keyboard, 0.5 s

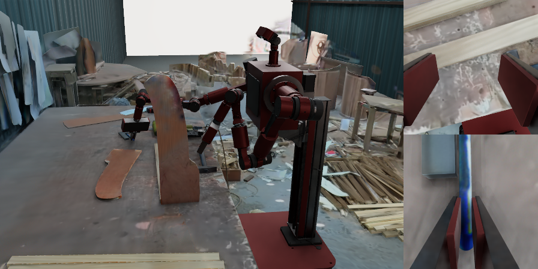R -431 812 2167, -28 90 33, 88 11 46, 9. L -2 659 1613, -46 89 7, 16 1 99, 51. Camera 836, 0 34 94, 100 0 0

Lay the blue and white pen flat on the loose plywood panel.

R> d13 r37 s17 k1 l1 x9 L> x2
